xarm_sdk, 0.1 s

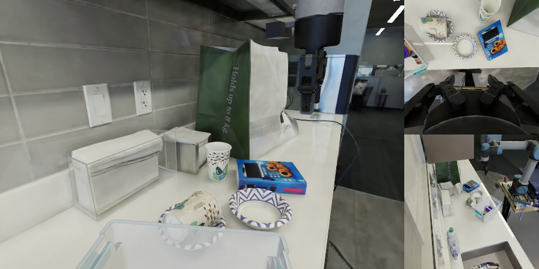R 442 44 291, -5 -9 -100, 11 -99 8, 85. Camera 340 507 365, 61 -73 -31, -77 -64 0
arm.set_servo_cartesian([442.3, 44.1, 290.7, 175.3, 3.2, 5.9])
arm.set_gripper_position(850)

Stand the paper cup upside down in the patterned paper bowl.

arm.set_servo_cartesian([515.7, 106.2, 249.6, 174.1, 6.9, 32.8])
